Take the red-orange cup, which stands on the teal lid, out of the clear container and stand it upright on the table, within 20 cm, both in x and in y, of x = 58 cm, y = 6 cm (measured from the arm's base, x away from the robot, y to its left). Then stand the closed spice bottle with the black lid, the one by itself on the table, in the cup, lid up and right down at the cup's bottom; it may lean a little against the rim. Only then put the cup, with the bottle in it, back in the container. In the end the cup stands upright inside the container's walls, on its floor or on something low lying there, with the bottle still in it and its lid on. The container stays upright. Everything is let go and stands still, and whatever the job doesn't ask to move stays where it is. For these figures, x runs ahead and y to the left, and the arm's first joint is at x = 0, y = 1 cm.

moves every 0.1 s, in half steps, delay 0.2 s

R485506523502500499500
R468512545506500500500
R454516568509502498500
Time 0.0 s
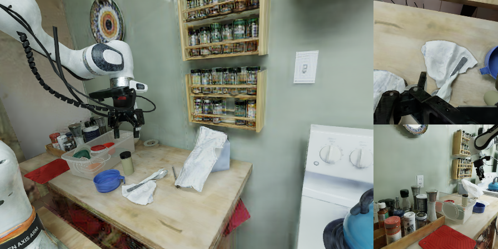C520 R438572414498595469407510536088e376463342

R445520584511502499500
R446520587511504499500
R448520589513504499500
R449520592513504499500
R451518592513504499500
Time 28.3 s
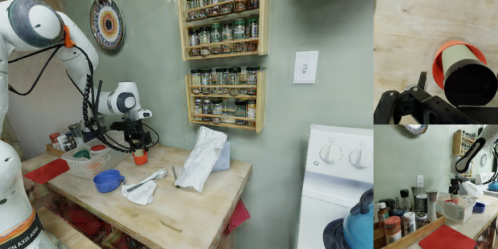C520 R429613471500600499409500542088e397475384

R498524493
R498522493
R498516493
R498510493
R498506493
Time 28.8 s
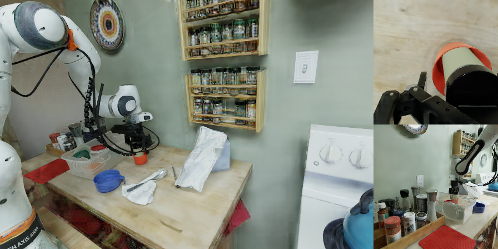C520 R429617471500600499409500542088e398477386

R498502493
R498502493
R498500493
R497498495
R499496498
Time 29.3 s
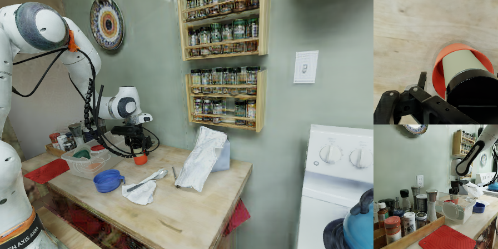C520 R429618471500600500409500542088e399477386

R499494498
R501494498
R501494498
R501494498
R499496498
hold
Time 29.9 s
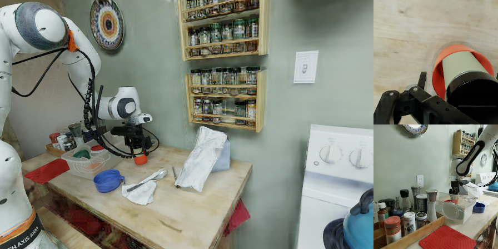C520 R429618471500600500409500542088e399477386

hold
hold
hold
hold
R500500500500500500460
R500500500500500500460
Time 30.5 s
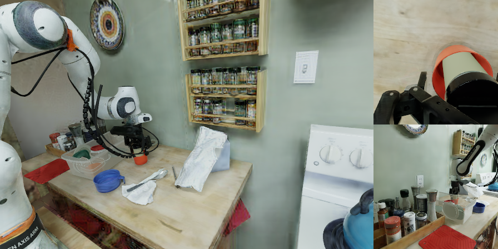C520 R429618470500600500409500542088e398476385

R500500500500500500460
R500500500500500500460
R500502500500500500460
R500502500500500500460
R500502500500500500460
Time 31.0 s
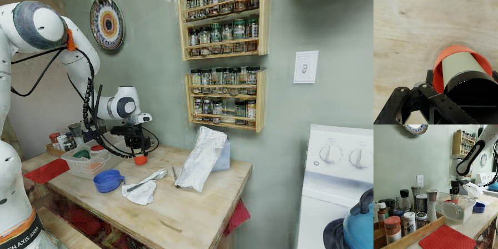C520 R429618470500600500409500542073e398476385

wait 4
R500476500
R500452500
R500410500
R499372498
R487348502
R476336512
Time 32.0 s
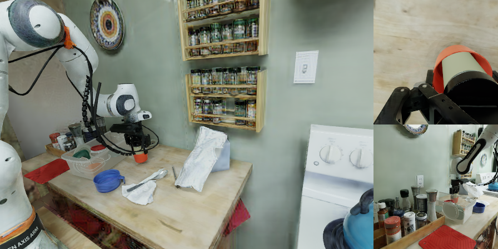C520 R430613471501600500409501542073e397475383

R446350530500500506490
R422368546500500506490
R408410559500500508490
R405446564498500508490
R409470564498500508490
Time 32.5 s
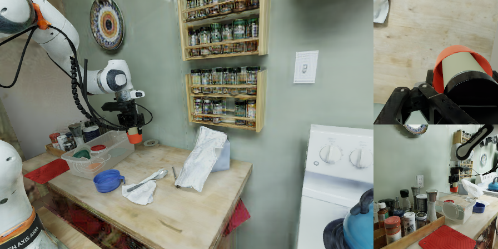C520 R425587474503600501409503541073e389468372

R413486565498500508490
R416494570498500508490
R419498573496500507490
R421502573496500507490
R428502571495500505490
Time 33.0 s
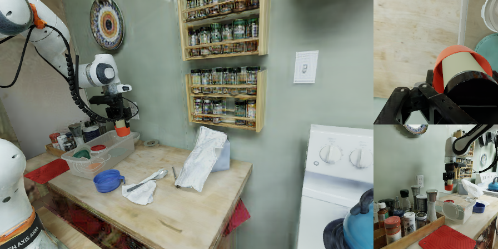C520 R408582483502600502409501541073e386468374

R438502565495500505490
R448502558
R467500545
R475506537
R481510532
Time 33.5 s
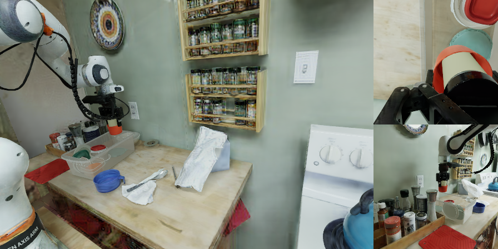C520 R395583493501600502409500541073e386471380

R482512528
R482512528
R482510526
R482510526
R482508526
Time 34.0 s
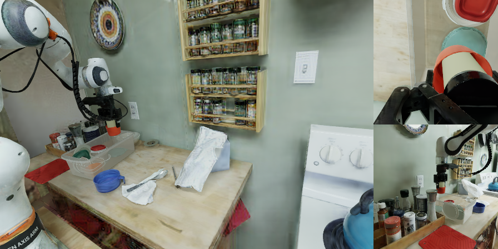C520 R392585495501600501409500541073e386473384

R482508528
R487506525
R491502524
R494500521
R496498522
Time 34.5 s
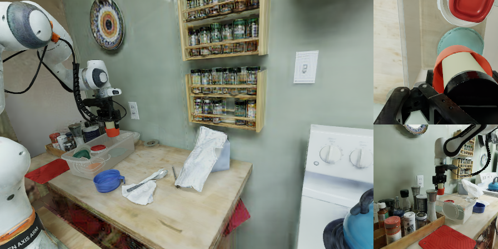C520 R390587496501600500409501541073e386474386

R495496519
R495496519
R496498515
R498500508
hold
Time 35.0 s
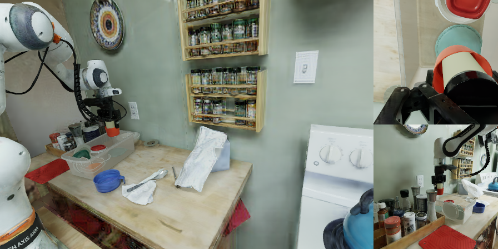C520 R389587498500600501409500541073e386475387

hold
hold
R503498497
hold
hold
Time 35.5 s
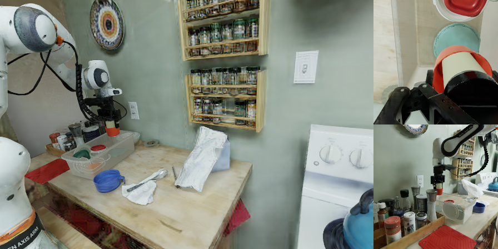C520 R389587499500600500409500541073e387476388

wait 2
R500528500
R499558504
R498560506
R497580510
R499590512
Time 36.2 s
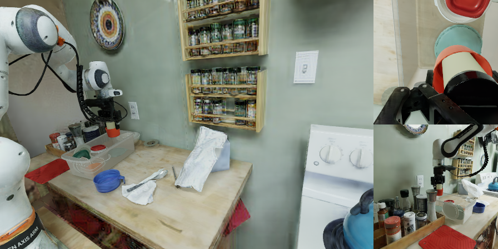C520 R389590499500600498409500541073e387477390

R499594512506500500490
R500598508506500500490
R500600506506500500490
R501584504507502498490
R501568504505502497490
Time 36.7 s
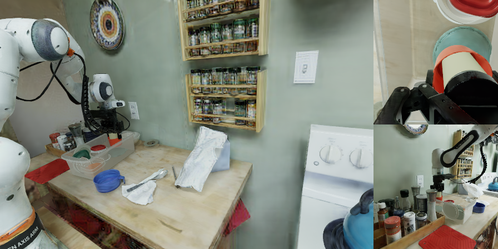C520 R389605500499600498408500540073e390482396

R501542504505502497490
R500522506505502497490
R500508506507500498514
R500508506507500498510
R500508506507500498510
